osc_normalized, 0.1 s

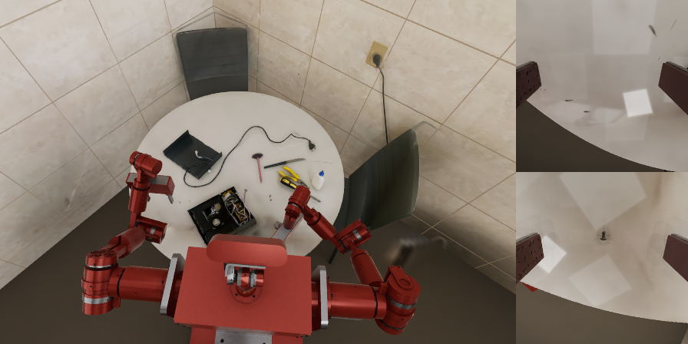R 270 -126 43, 1 0 -100, 83 -56 1, 94. L 389 410 80, -3 -1 -100, -2 -100 1, 94. Camera -119 -17 1225, 51 2 -86, 7 -100 3

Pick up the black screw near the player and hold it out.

[-0.002, 0.000, -0.009, 0.000, 0.000, -0.011, -0.20, 0.000, 0.000, 0.000, 0.000, 0.000, 0.000, -0.17]
